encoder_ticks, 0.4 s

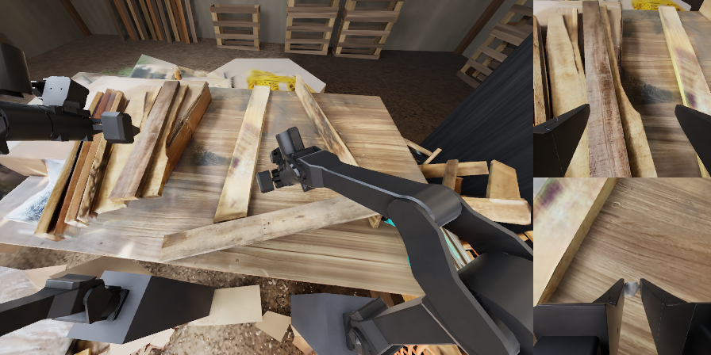R joints 28 100 66 -22 2 4, 384 -111 76, 50 22 -84, 40 -92 0, 13. L joints 0 71 74 -44 0 0, 356 312 271, 75 0 -66, 0 -100 1, 86. Camera 49 -88 536, 58 5 -81, 9 -100 0
2368,3190,2795,1793,2076,2094,13,2053,2854,2885,1548,2053,2047,86

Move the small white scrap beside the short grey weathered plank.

2558,3203,2878,1718,2145,2217,0,2053,2854,2885,1548,2053,2047,86
